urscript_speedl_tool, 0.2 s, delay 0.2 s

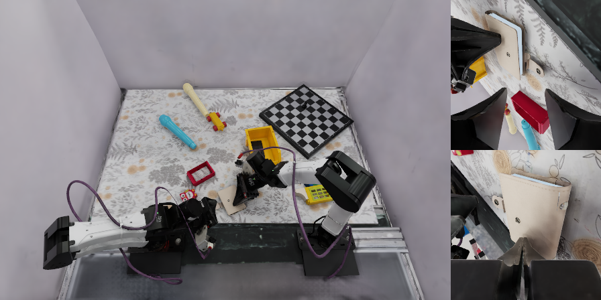R 33 924 337, -72 69 -12, 65 72 24, 0. L -61 897 306, 64 71 30, -65 70 -30, 51. Camera 953, 0 85 53, 100 1 0

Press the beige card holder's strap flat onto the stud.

speedl(in_tool([0.000, 0.000, 0.000, 0.00, 0.00, 0.00]), a=5) # right
rq_move(255) # right
speedl(in_tool([-0.001, 0.008, 0.035, 0.00, 0.00, 0.00]), a=5) # left
rq_move(111) # left
